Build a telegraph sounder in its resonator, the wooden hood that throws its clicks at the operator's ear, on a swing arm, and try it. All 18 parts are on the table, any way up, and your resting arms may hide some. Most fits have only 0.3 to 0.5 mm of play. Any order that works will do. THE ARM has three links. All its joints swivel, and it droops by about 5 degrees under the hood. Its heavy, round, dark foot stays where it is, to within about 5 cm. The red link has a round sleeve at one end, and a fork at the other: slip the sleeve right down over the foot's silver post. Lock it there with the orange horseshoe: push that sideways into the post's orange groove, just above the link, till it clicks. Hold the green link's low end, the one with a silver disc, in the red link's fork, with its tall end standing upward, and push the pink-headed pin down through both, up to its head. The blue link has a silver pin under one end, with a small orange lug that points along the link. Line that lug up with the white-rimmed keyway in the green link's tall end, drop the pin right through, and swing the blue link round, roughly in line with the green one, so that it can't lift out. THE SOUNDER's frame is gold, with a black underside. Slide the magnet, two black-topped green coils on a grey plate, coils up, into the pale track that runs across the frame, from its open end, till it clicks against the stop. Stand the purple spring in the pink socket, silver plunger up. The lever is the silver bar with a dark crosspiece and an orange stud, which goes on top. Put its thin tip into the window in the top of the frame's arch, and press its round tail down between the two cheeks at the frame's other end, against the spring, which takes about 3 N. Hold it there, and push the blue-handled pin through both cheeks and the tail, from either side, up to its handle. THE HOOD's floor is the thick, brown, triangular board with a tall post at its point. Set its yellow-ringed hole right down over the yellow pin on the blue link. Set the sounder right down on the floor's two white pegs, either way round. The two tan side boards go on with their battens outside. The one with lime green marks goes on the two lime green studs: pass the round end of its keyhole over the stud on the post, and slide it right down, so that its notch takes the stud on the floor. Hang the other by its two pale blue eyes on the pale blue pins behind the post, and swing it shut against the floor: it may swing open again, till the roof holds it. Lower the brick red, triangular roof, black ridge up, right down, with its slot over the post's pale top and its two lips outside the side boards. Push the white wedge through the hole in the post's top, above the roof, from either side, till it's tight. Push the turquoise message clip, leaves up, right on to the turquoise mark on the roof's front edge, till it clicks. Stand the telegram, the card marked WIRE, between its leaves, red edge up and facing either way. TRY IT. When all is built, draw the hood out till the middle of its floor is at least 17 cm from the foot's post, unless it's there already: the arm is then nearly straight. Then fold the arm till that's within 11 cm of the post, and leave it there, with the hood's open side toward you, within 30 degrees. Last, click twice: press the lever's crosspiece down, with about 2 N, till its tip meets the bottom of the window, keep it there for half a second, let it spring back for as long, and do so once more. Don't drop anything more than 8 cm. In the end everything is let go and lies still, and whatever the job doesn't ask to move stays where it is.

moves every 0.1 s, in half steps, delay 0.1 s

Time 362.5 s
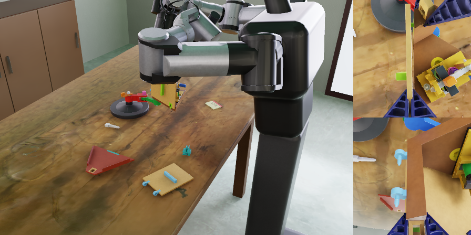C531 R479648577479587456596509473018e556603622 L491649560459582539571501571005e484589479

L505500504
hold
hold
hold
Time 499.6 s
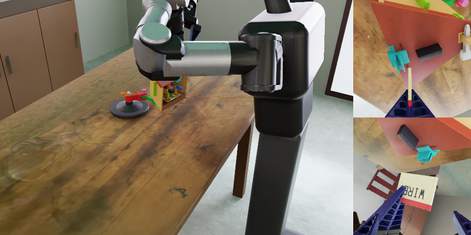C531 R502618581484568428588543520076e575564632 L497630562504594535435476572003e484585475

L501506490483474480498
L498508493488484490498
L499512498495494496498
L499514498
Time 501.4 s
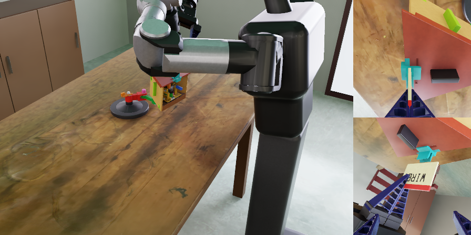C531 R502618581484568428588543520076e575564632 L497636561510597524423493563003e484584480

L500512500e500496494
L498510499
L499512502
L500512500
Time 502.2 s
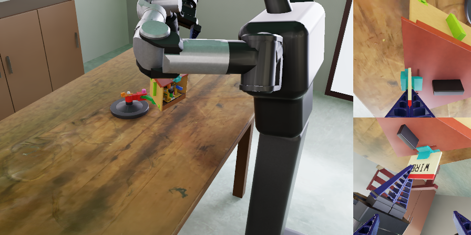C531 R502618581484568428588543520076e575564632 L496640561510597524423493563003e484585479

hold
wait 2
L502502501500500500514
L502502501500500500512
L500500500500500500509
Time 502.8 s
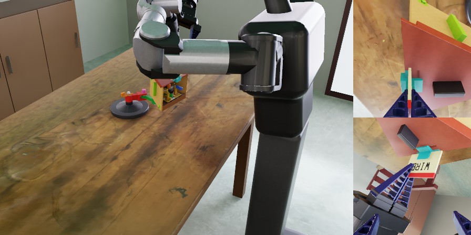C531 R502618581484568428588543520076e576564632 L496641561511597524423493563013e484586479

hold
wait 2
R515500521 L497478495
R529500542 L495454490
R534500554 L490440491503502503500
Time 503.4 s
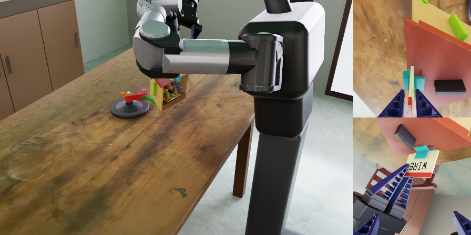C531 R505617585484568428588543521076e577564633 L496637560511597523423494563014e484584479

R533502551 L490442491503506505500
R518502532 L493462496503518511500
R505504512 L494478505507528519500
L498492508506530521500
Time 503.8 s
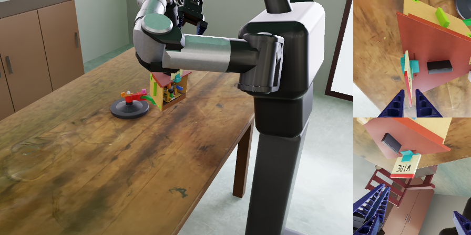C531 R509617591484568428588543520076e581565635 L495629559506597525432486572014e485580479

L500496513504530522500
L502498513504532522500e504482507
L502498513504532522500e503482505
L497498512501530523500
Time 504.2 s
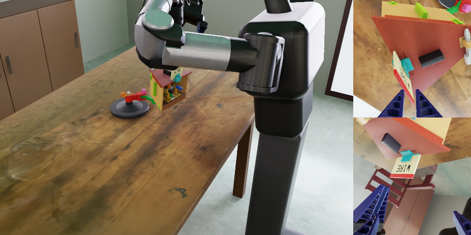C531 R509617591484568428588543521076e581565635 L495628562497596528454474585014e485578480

L500498513501532523500
L503500511499532523505
L500500513499532523505
L500502513498530522500
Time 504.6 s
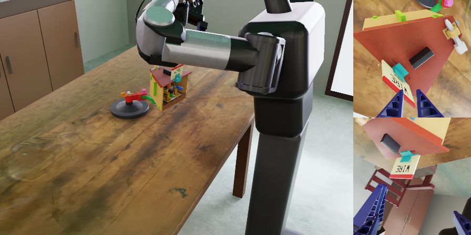C531 R509618591484568428588543521076e581565635 L494628565487594530480468593018e485577482

L501502511498530522500
L502504509498532522500
L502506509495530524500
L502508509495530524500
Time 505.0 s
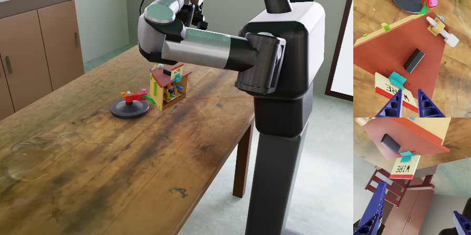C531 R509618591484568428588543521076e581565635 L494629567478592532506469595018e486576485

L502508509495530524500
L500510506493530523500
L502510507493530525500
L501512504493528525505e507484512
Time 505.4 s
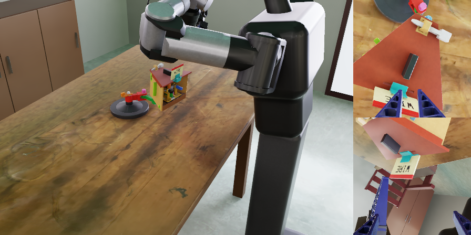C531 R509618591484568428588543521076e581565635 L494631569469589534532476592018e486575488

L503512503491528524505e507484512
L499510504489528524500
L501512504489528524500
L499510504488528526500
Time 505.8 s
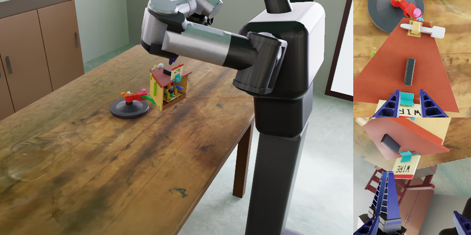C531 R509618591484568428588543521076e581565635 L494634570461585535553490584023e487573491

L501512502488528526500
L501506502494516515500
L502502499497504503500
hold
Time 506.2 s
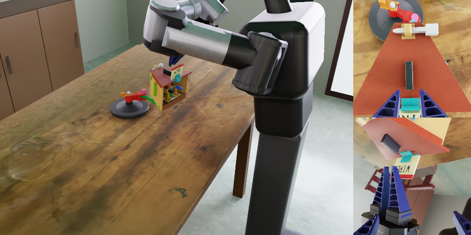C531 R509618591484568428588543521076e581565635 L494635570456582535564501577023e488573493

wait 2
L490514505
L484526512501498498500
L487526509
L489520507
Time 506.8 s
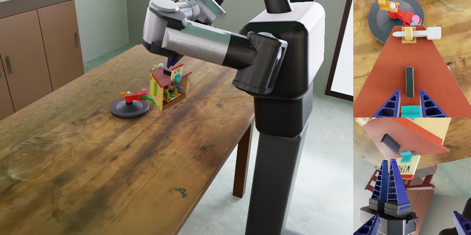C531 R509618591484568428588543521076e581565635 L491638572456583535563501578023e487575494

L489518507
L492518506
L494514505
L494512505
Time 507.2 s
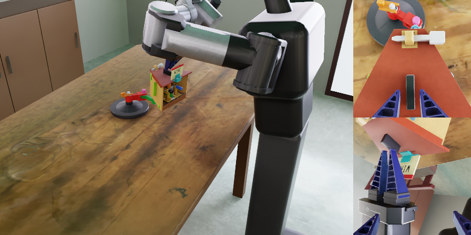C531 R509618591484568428588543521076e581565635 L490641573456583535563501578023e487577494

L494512505
L494514505
L494512505
L498506501
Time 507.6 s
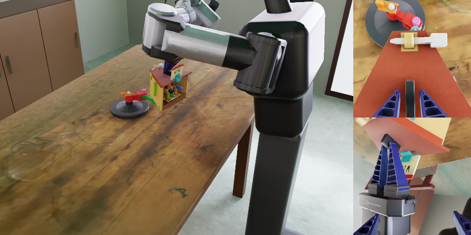C531 R509618591484568428588543521076e581565635 L489644574456583535563501578023e487578495

hold
L500502500502500501478
L500502500502500501478
L501502498501500498490
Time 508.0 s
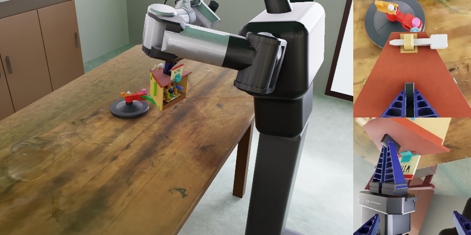C531 R509618591484568428588543521076e581565635 L489644574456582536563500577009e487578495

L500502500501500498492
L500502500500500500492
L500502500500500500492
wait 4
L507500496
L512500493
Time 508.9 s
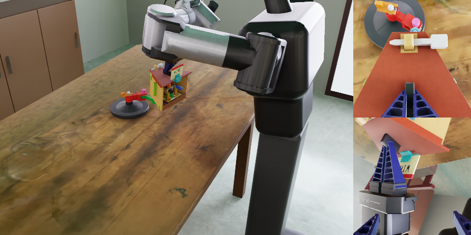C531 R509618591484568428588543521076e581565635 L489644574456582536563500578009e487578494

L515500492
L515500492
L515500492
L514500494
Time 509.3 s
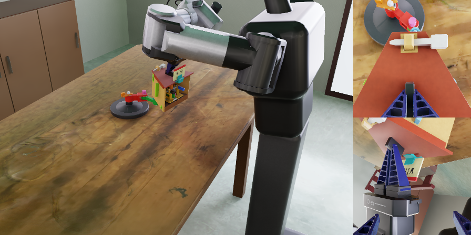C531 R509618591484568428588543521076e581565635 L491644573456582536563500578009e487578494

L509500497
L506500500
L504500499
L504500499
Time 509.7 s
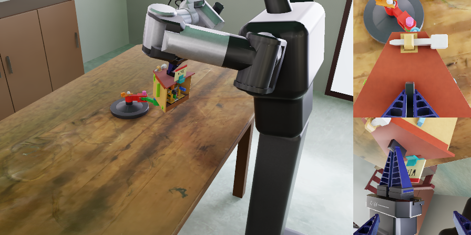C531 R509618591484568428588543521076e581565635 L492644572456582536563500578009e487578495

hold
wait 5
L484500504500496500492
L467498507500494500492
L456498508502492501492
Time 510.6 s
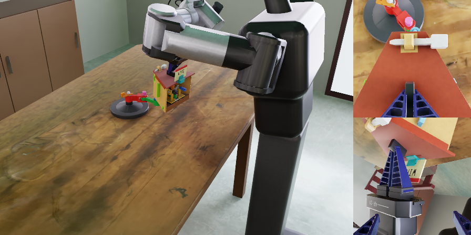C531 R509618591484568428588543521076e581565635 L491644573457583535562500578009e487578495

L450498506502490501492
L452496507500492500492
L452496507501492498492
L452496507502492499492
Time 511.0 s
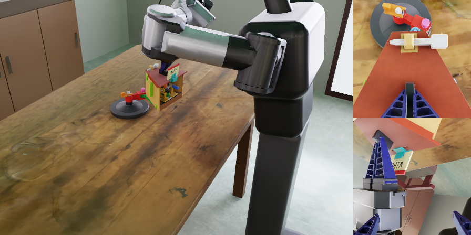C531 R509618591484568428588543521076e581565635 L483644575456583533559499581009e487579494

L450496506502490501492
L452496509502490501492
L452496509502492501492
L458496508502494501492
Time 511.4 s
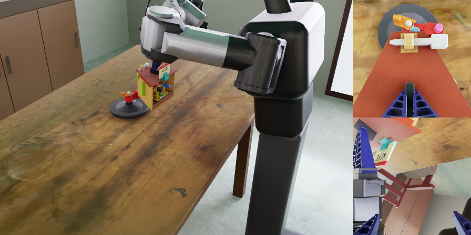C531 R509618591484568428588543521076e581565635 L474643576455584531554498584009e486580494

L463496506500494500492e499514504
L469496505500494500492e499514504
L478498504
L480496503
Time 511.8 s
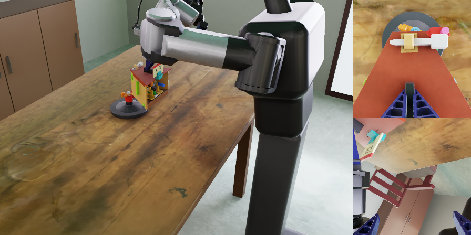C531 R509618591484568428588543521076e581565635 L469643577455584530551497586009e486581494

L480496503502498501492
L478496504
L478496504502496501492
L476496503
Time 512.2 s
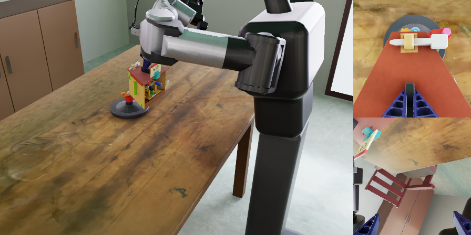C531 R509618591484568428588543521076e581565635 L466643577455584529550497587009e486581494

L482496503
L489498503
L491498502
L491496502
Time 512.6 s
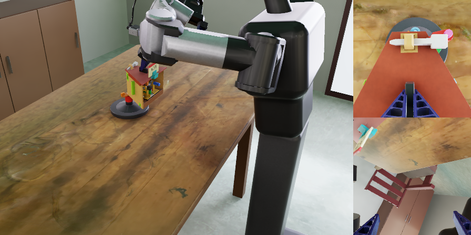C531 R509618591484568428588543521076e581565635 L465643578455584529550497587009e486582494

L491496502
L491496502
L494498500
L496498501
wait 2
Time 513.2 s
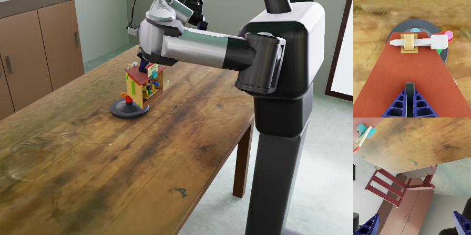C531 R509618591484568428588543521076e581565635 L464643578454584529550497587009e486582494

hold
L500500500
L502500501500500500514
L502500501500500500512
L502500499500500500509
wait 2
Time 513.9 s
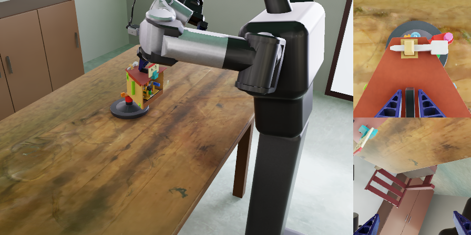C531 R509618591484568428588543521076e581565635 L464643578454583530550497587020e486581494

hold
L512482493
L521460485500498500500
L525444485
L527442485
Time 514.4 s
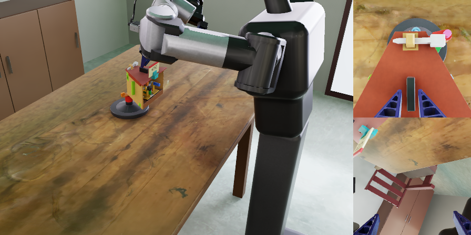C531 R509618591484568428588543521076e581565635 L468637575454584529548496587020e486578491

L532434476509510513496
L534428468518518524500
L541476460517518526492
L543524461516516524494
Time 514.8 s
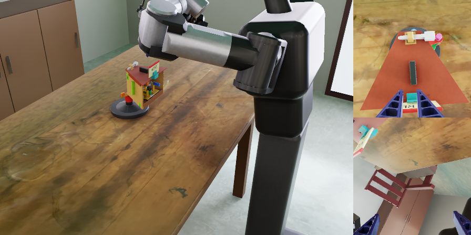C531 R509618591484568428588543521076e581565635 L474624570445573542556494583014e486574483

L540544464509514517500
L523552480510514515500
L509564490511512518500
L510572488508510515500e491572487
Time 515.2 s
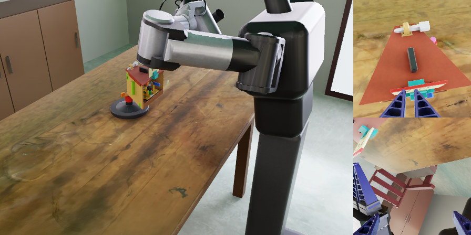C531 R509618591484568428588543521076e581565635 L478634566440559553564495577011e485580476

L511548493502508509500e496552493
L508540494502506507490
L502534501505504510490
L506542495503504505500
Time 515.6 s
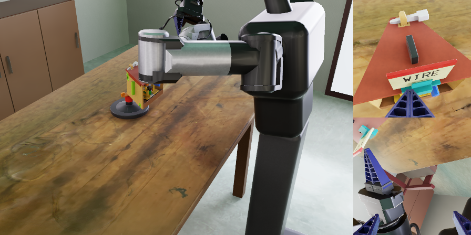C531 R509618591484568428588543521076e581565635 L479643565438552558567498574000e484590474

L503530497503504505500
L503524497503502505500
L502520499503502505500
L502520499
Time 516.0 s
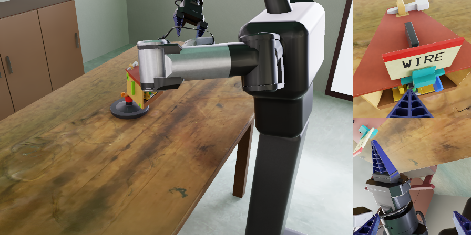C531 R509618591484568428588543521076e581565635 L479647565437548561569499572000e484595473

L502520499501502502500
L502516501503504505500
L502518499
L501512498
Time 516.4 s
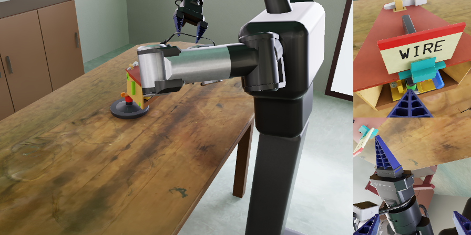C531 R509618591484568428588543521076e581565635 L479650565437545563570499571000e484598473

L502504501
hold
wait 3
L493508508
L485514514
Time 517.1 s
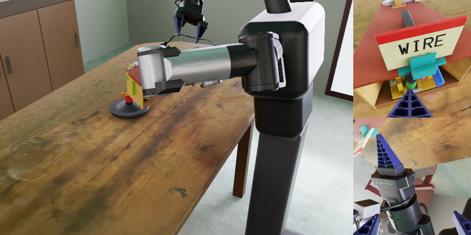C531 R509618591484568428588543521076e581565635 L479651565437546563570499571000e484599473

L482516518
L482516520
L490510512
L491510508
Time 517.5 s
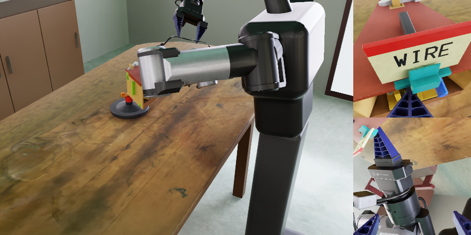C531 R509618591484568428588543521076e581565635 L475654569437546563570499571000e484600474

L490512512
L488512511
L494506507
L499508502
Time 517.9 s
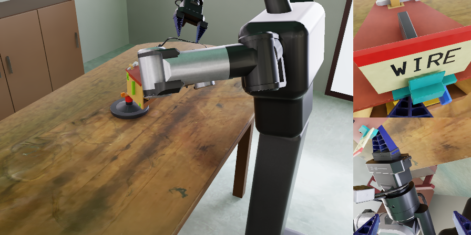C531 R509618591484568428588543521076e581565635 L474655571437546563570499571000e484601475

L501510502
L500512500
L500512500
L500512500
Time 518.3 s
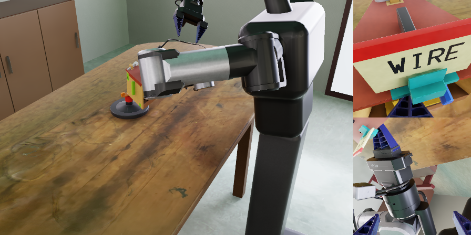C531 R509618591484568428588543521076e581565635 L474657571437545563570499571000e485602475

L500512500
L500508500e503514497
L502506501e503512497
hold
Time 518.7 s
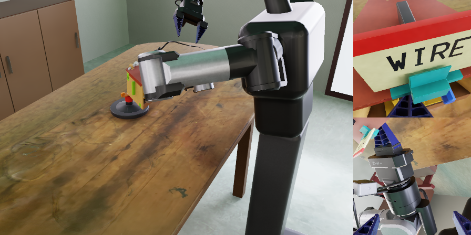C531 R509618591484568428588543521076e581565635 L474658571437545563570499571000e485603475

hold
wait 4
L501494498
L501484498
L501484498
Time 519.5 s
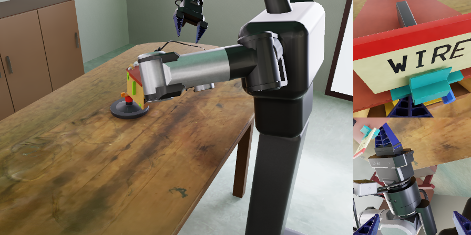C531 R509618591484568428588543521076e581565635 L474658571437546563570499571000e485603475

L498490501
L498494501
L498494501
L498494501
L498494501
L500496500
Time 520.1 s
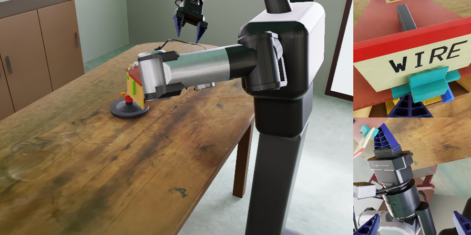C531 R509618591484568428588543521076e581565635 L474657571437546563570499571000e485603475

hold
L500502500
L498508499
L500514500
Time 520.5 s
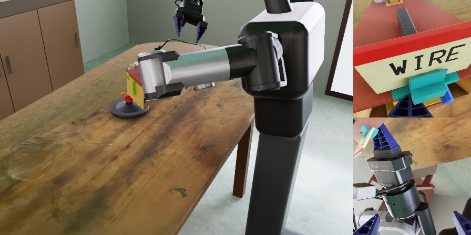C531 R509618591484568428588543521076e581565635 L473657571437545563570500571000e485603475

L502516501
L502510501
L502506501
L502506499
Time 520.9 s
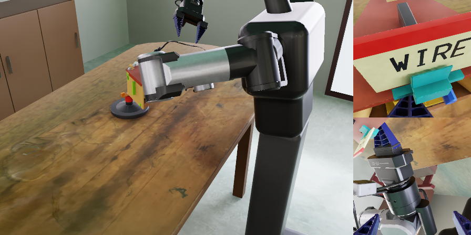C531 R509618591484568428588543521076e581565635 L473658571437545563570499571000e485604475

L502504499
L502504499
L504506499
L502504499
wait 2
L502504501
L502506501
L500504500
L499504498
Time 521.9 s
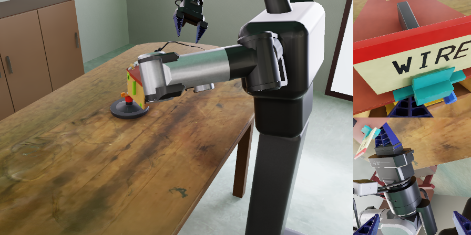C531 R509618591484568428588543521076e581565635 L474659571437545563571499571000e485604475

L499504498
L499504498
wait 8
L499494498
L501484498
L501484498
L498488501
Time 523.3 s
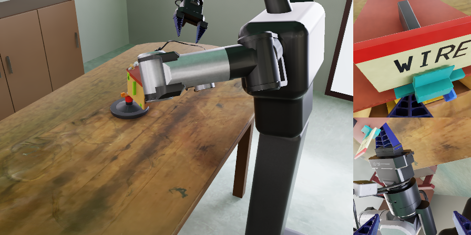C531 R509618591484568428588543521076e581565635 L474658571438546563570499571000e485603475

L496492501
L495492503
L495492503
L497492503
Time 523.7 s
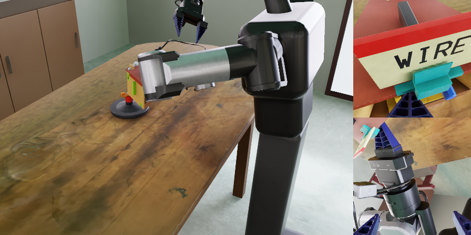C531 R509618591484568428588543521076e581565635 L474657571437546563570499571000e485603475

L498496501
hold
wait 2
L512490487
L526480474
